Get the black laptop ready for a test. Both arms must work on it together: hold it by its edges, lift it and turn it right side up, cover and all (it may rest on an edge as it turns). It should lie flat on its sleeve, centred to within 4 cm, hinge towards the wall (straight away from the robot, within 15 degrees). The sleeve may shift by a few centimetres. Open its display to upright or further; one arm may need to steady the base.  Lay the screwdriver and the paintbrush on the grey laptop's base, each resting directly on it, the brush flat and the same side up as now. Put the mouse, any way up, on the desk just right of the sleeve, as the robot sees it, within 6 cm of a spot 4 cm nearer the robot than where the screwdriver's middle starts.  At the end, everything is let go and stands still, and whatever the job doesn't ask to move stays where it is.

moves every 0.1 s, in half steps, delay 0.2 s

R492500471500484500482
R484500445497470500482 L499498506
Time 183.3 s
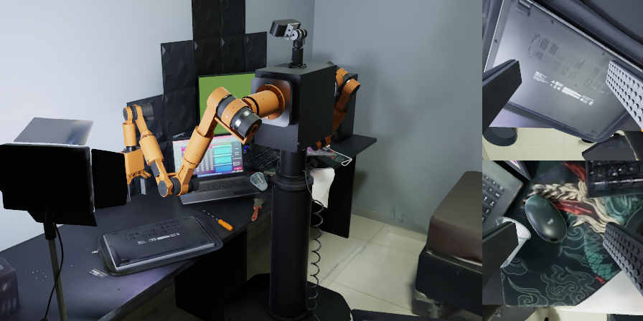C520 R533690795480597513561502579073e594672776 L400687645502600498557501582073e439659612

R474500410496452501488 L499498506
R464500383496436501500 L501500504
R463500374497432500500 L501500504
R463500374496432501500e462500488
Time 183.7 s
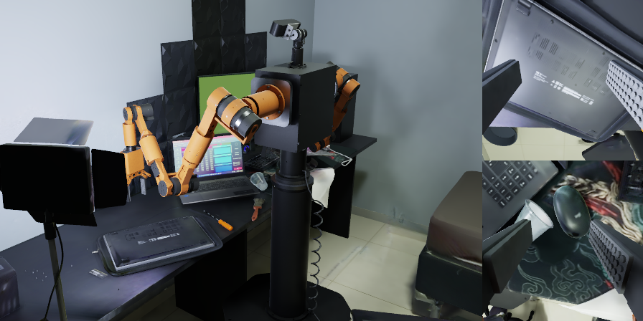C520 R530691784477597506542504591053e592673773 L400687645502600498557501582073e439659612

R462500377496432501500e457496489
R462500377496430501500
R464500375496430501500
R464498375496432501500
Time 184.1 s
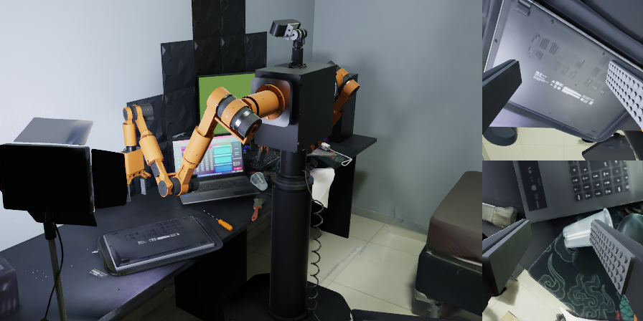C520 R521691753478597489484507598054e582673769 L400687645502600498557501582073e439659612

R466498386497438502500
R470500398498444501500
R477498425497458500500
R484498445498470501500
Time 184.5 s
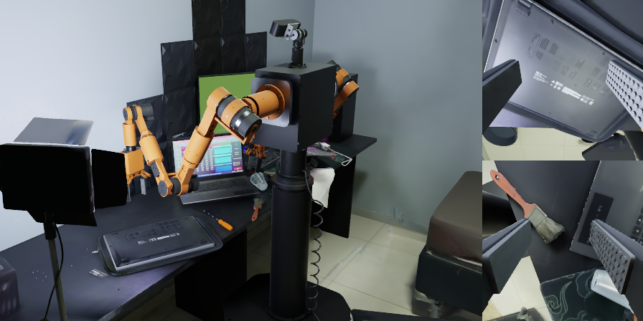C520 R513691727486596477439510579054e570672762 L400687645502600498557501582073e439659612

R492498471500484500500
R498498494
hold
hold
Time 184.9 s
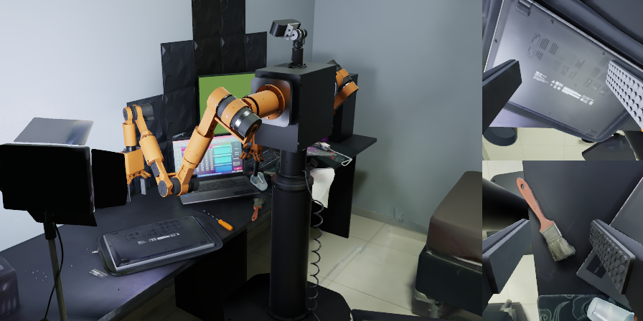C520 R510691717491596473426511566054e563670759 L400687645502600498557501582073e439659612

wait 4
R509510481506490501480
R515522462510480500480
R520538443516466498486
R524552428522456499500
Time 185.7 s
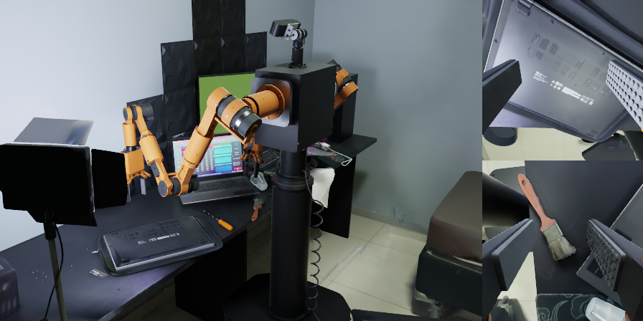C520 R511693714492597476422509562040e562670758 L400687645502600498557501582073e439659612

R521558437523456498500
R516562451523456498500
R510566470520462500500
R505570486517468500500
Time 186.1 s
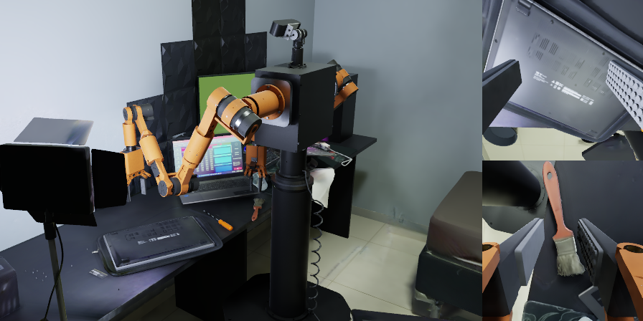C520 R516704701499599490406503535032e559670752 L400687645502600498557501582073e439659612

R502570496509482499500
R502566499
R503554500e539522489
R502540499e536520481
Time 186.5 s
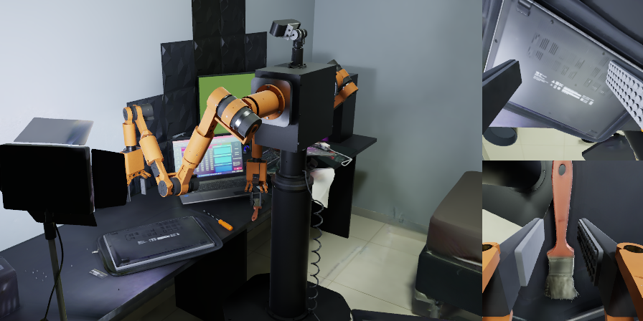C520 R517719698500600499401500516032e560671751 L400687645502600498557501582073e439659612

R502526499
R501514502
R500506500500500500476
R500500500500500500476e507504490
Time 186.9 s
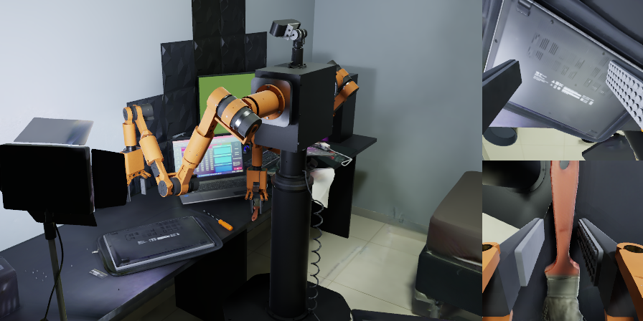C520 R517727698500600499401500517032e565674749 L400687645502600498557501582073e439659612

R500498500500500500485e507504490
R502502499500502500493
R500500500500500500493
R500500500500500500493
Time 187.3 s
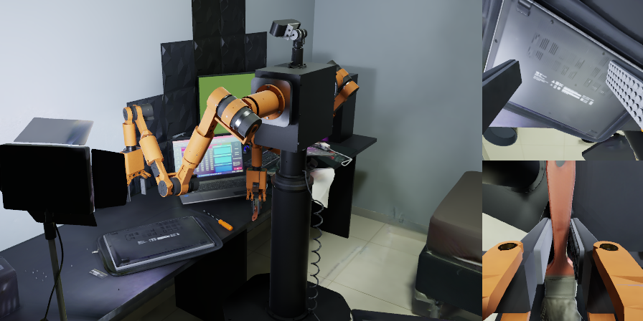C520 R517727698500600499401500516016e566675748 L400687645502600498557501582073e439659612

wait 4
R500470500
R500442500
R479422518500512500490
R457410536500524500490
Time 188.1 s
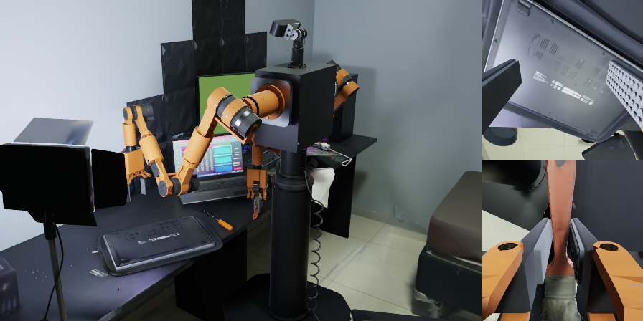C520 R517723699501600500402501517016e565674748 L400687645502600498557501582073e439659612

R432446559501546502490
R415488577501564502490
R405500587500568500490
R399500593500568500490
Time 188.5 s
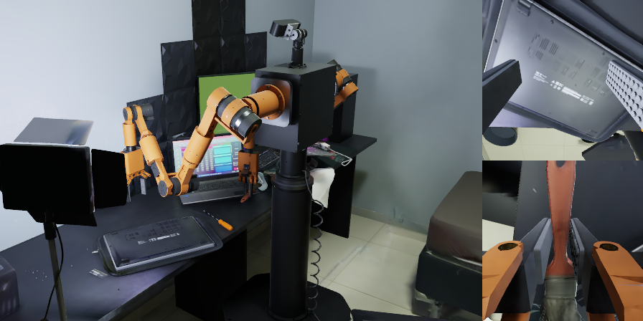C520 R506710708500600500410500543016e555669748 L400687645502600498557501582073e439659612

R401498592500568500490
R405498587500568500490
R427508566500556500490
R448516548500542500490
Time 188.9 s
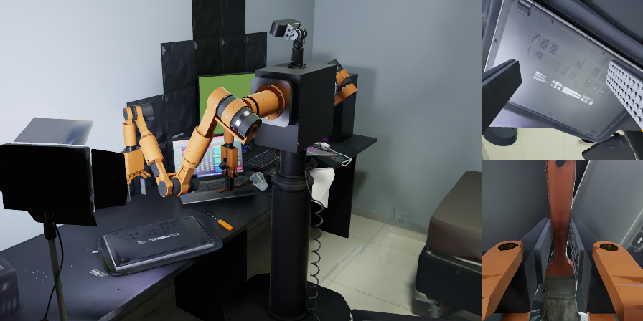C520 R485710728500600500444500583016e548663751 L400687645502600498557501582073e439659612

R467534529500524500490
R480550517500512500490
R493540508
R501526502
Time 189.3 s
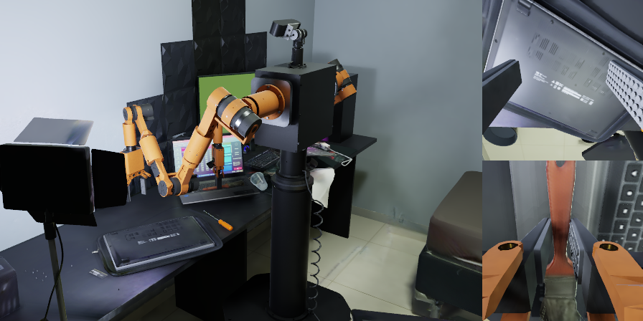C520 R473715737500600500469500595016e544660752 L400687645502600498557501582073e439659612

R500512500500500500514e504502509
R500502500500500500514e501498512
R501502502500500500512
hold
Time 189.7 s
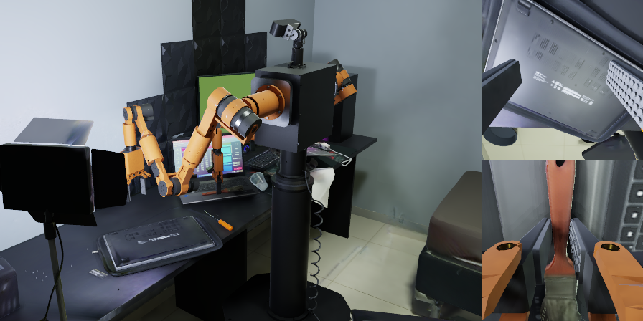C520 R473720738500600500471500596022e545660752 L400687645502600498557501582073e439659612

hold
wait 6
R500470500
R500438500
R501448482497528502511
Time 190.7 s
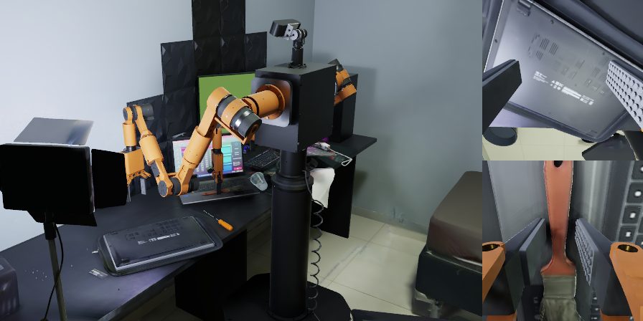C520 R473719738500600500471500596028e545660752 L400687645502600498557501582073e439659612

R506470461492558503511
R516482417491566501508
R521486383491568501500
R525490358490566503500e521522403
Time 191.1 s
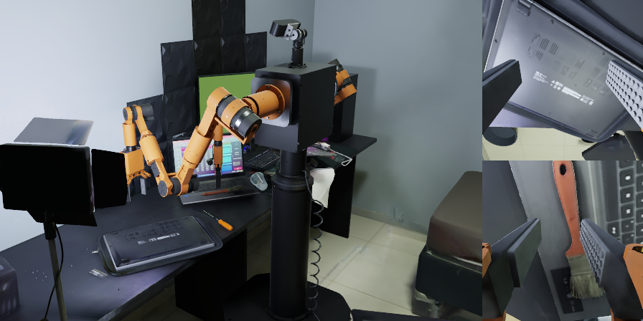C520 R474710732498600497501503600037e544660747 L400687645502600498557501582073e439659612

R528490341491568504500e527518394
R528494338492568503500
R529496340491566501500
R524502366491548501500
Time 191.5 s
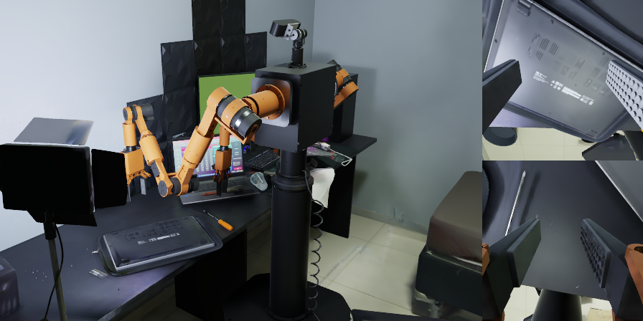C520 R479708701493599492553510584038e548664727 L400687645502600498557501582073e439659612

R517510391496528501500
R510520426498512501500e477492529
R506526454
R504516478
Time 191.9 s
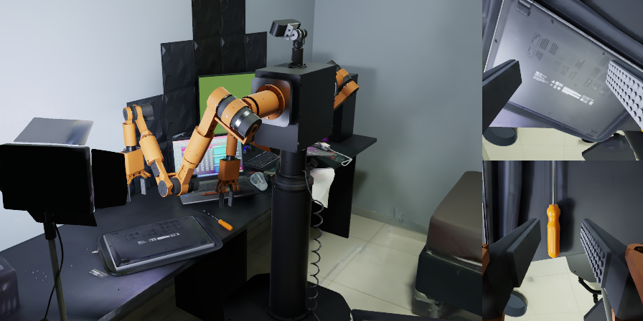C520 R484709673489599490578515561038e550664717 L400687645502600498557501582073e439659612

R501504494e491496509
Re491496509
hold
hold
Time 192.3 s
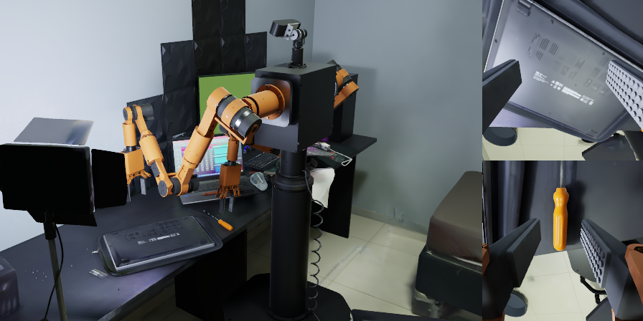C520 R485711669489599490577515561038e549664719 L400687645502600498557501582073e439659612

hold
R500514497
R499528496500504500500
R497548492
R496562491502502499500
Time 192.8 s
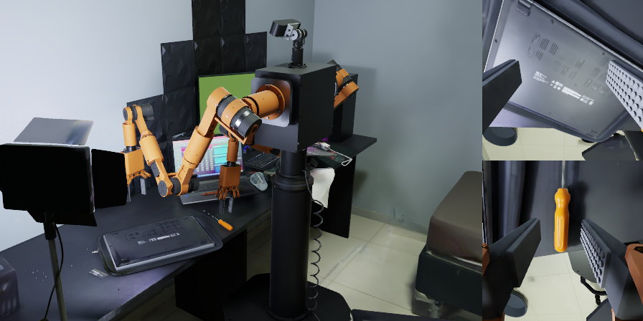C520 R484713669488599490578515561038e549664719 L400687645502600498557501582073e439659612

R496550495e503504510
R496532498e499502516
R497518500
R500510500
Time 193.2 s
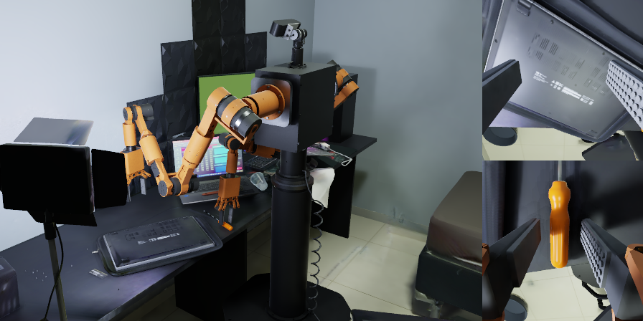C520 R484724667489599491579514560038e551666719 L400687645502600498557501582073e439659612

R500506500500502500473
R500502500500500500473
R498500501500500500483
R498500501500500500493
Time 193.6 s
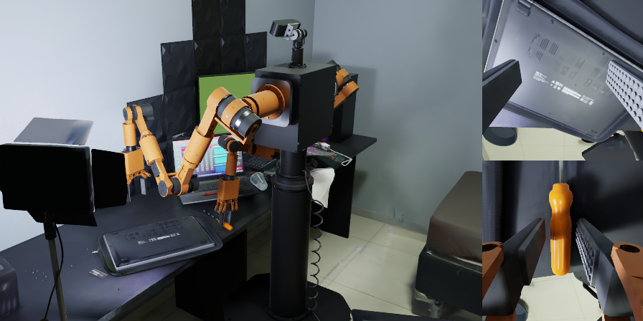C520 R483726667489599491579515560029e551666720 L400687645502600498557501582073e439659612

R500500500500500500493
R500500500500500500493
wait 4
R504472502
R507442502
R503424535501486502490
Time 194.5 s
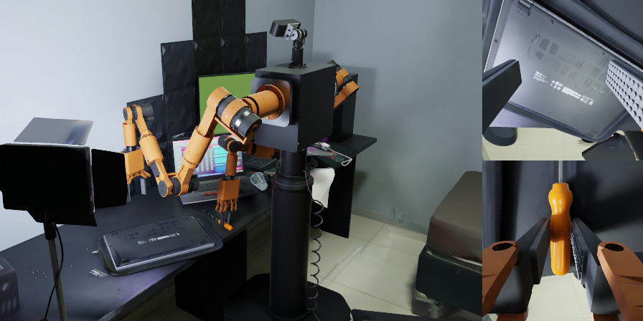C520 R484725668489599491579514560020e550665721 L400687645502600498557501582073e439659612

R501414566503470500490
R499450597506460498490
R498488616506454498490e477484611
R495498632506454498490e489484624
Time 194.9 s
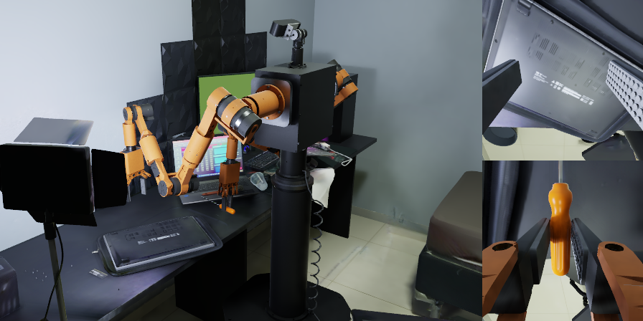C520 R485710677491599491568513572020e546663729 L400687645502600498557501582073e439659612

R493498644506454498490
R494498648506456498490
R495498650506456498490
R494498645506456498490
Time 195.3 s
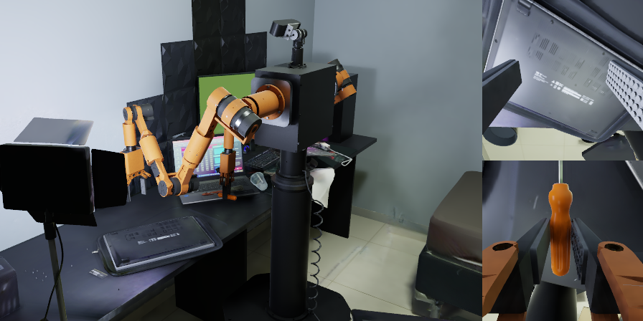C520 R484710705495600493537508592019e544659753 L400687645502600498557501582073e439659612

R495500642506456498490e523478582
R497500631506454498490e524482567
R497500618506456498490
R497506594504462499490
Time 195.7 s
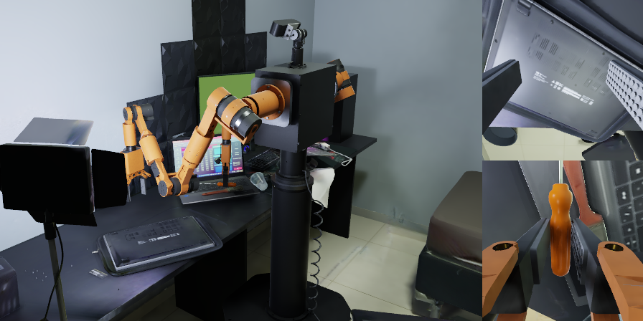C520 R483709736498600496500504600019e547654774 L400687645502600498557501582073e439659612

R496514572503470500490
R500534547503480500490e520514503
R501550529502490499490e520528483
R501542512
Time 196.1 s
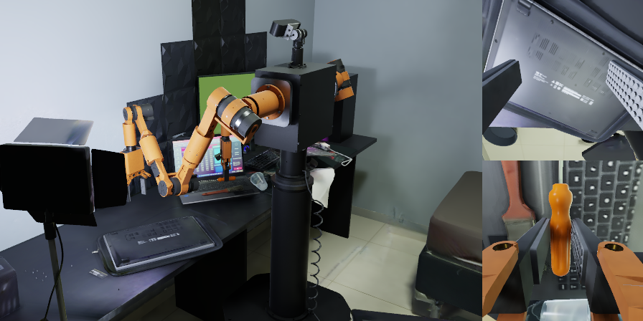C520 R482711754499600499474501597019e550650784 L400687645502600498557501582073e439659612

R500526500
R499512498500500500517
R500502500500500500517
R500500500500500500514
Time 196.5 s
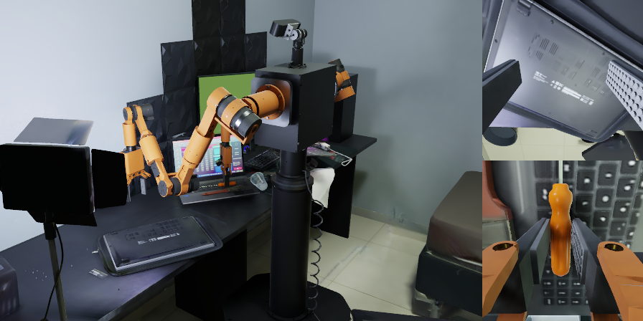C520 R482719757500600499471501596019e553654782 L400687645502600498557501582073e439659612

hold
hold
hold
hold
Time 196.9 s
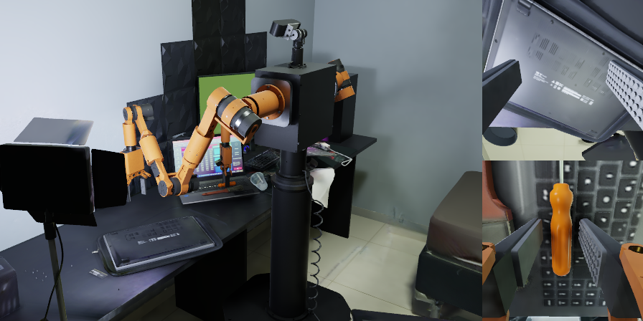C520 R482719757500600499470501596034e553654782 L400687645502600498557501582073e438659611

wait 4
L496502501500502500500e495498494
L486508508503508500500e481494474
L475516513506516498500e466488450
L472522513508520494500e455480434
L478526511510520490500e450474420
L489526505511516487500e450468415
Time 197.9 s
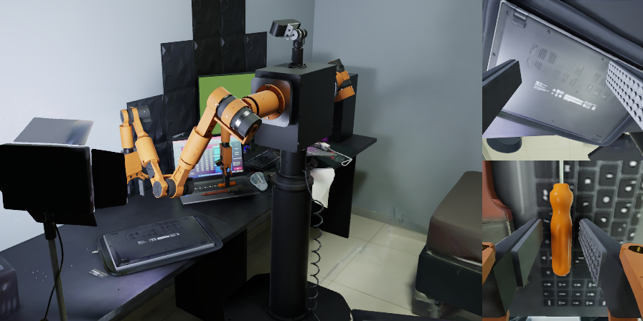C520 R482719757500600499470501596034e553654782 L397689647503600501564497577073e434657605

L500524497509510486500e454464417
L504520492508506484500e463464425
L506514491507502485500e472468444
L505506494505500489500e485480466
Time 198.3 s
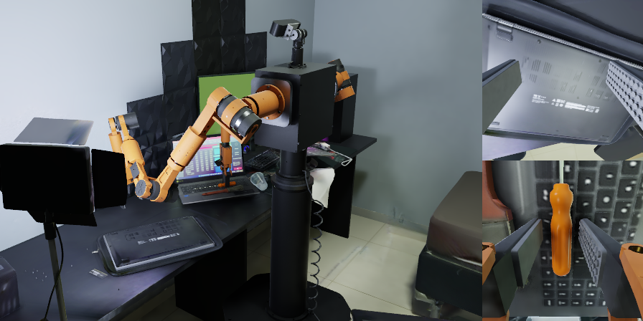C520 R482719757500600499470501596034e553654782 L395695648514599509571484569073e424651588

L502502496e495492486
hold
hold
hold
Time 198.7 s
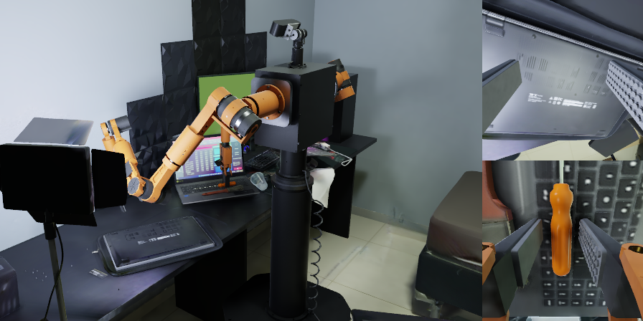C520 R482719757500600499470501596034e553653782 L396696647520597511570478568073e421646581

hold
R500468500 L499506496503504498500
R500436500 L499512491507508492500
R499450486488514504465 L497518485511512487500
R500476470478528506465e521526482 L496524478514518485500
R505486435472532506477e525544460 L494524472515518484500
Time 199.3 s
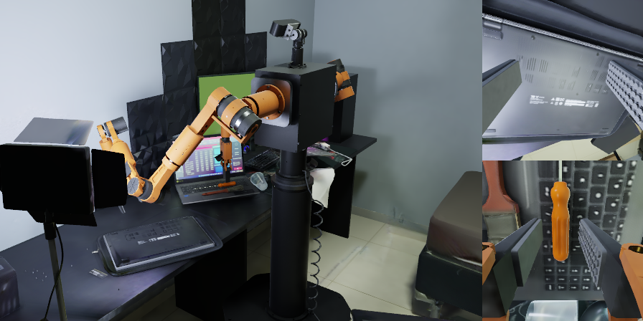C520 R482712757499600498472502596028e552653782 L396698646524596514573473563073e421646580

R507490404469536505500 L494522472514516482500
R505492375470534507500 L497520465512514486500
R506494355470534507500 L499518461509512489500
R504496336470534507500 L500518456509510489500
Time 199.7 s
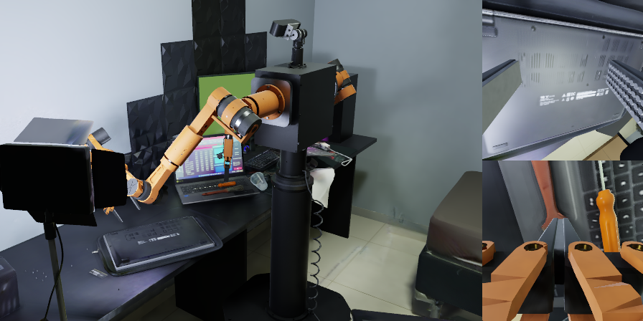C520 R483708741492597478498522598000e557661774 L395703640538590520576457548073e420645575

R503496327470534507500 L500514453509510489500
R498496324469534505500 L494514455509510489500
R493496324469534505500 L489516458507510490500
R488496333470534507500e556534370 L482520461
